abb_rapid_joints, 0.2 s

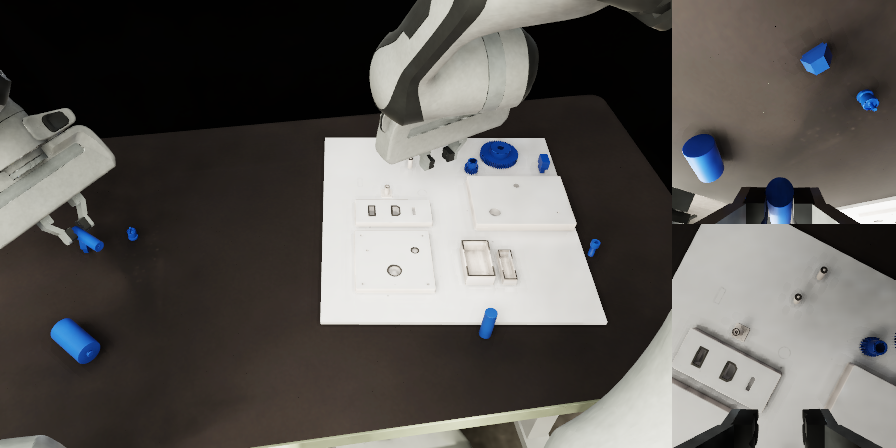R joints 0 25 3 -123 -3 149 29, 570 -214 106, 1 0 -100, 37 -93 0, 25. L joints 14 32 -2 -113 -23 109 23, 491 291 95, -42 -49 -77, 76 -65 0, 13. Camera -107 5 716, 68 -7 -73, -10 -99 0
T_ROB_R: MoveAbsJ [-0.1,25.5,3.4,-122.8,-3.0,148.7,29.0], vmax, fine, tool0;
T_ROB_R: g_MoveTo 25.2;
T_ROB_L: MoveAbsJ [14.4,31.7,-1.8,-113.1,-22.9,109.4,22.8], vmax, fine, tool0;
T_ROB_L: g_MoveTo 13.3;

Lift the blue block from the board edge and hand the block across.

T_ROB_R: MoveAbsJ [-3.6,27.9,1.2,-119.5,-1.1,147.6,29.3], vmax, fine, tool0;
T_ROB_R: g_MoveTo 28.2;
T_ROB_L: MoveAbsJ [16.4,34.1,-0.1,-110.9,-20.2,108.1,26.6], vmax, fine, tool0;
T_ROB_L: g_MoveTo 0.0;
